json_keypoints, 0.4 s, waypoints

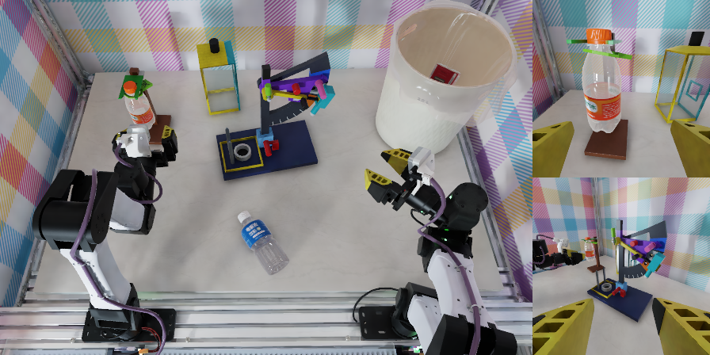R 268 -231 244, 69 72 4, 73 -69 0, 54. L 435 293 145, 100 6 -1, 6 -100 3, 89. Camera -166 -6 948, 50 1 -87, -1 -100 -1
{"right": {"points": [185.9, -318.2, 239.5, 241.7, -205.8, 244.0, 295.2, -256.6, 243.7]}, "left": {"points": [314.9, 285.6, 146.0, 437.8, 238.2, 147.1, 431.5, 347.0, 143.5]}}

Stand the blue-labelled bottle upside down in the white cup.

{"right": {"points": [185.0, -317.5, 241.1, 241.0, -205.2, 245.7, 294.5, -256.3, 246.2]}, "left": {"points": [287.3, 223.4, 169.9, 400.7, 160.0, 145.8, 398.1, 264.4, 110.9]}}
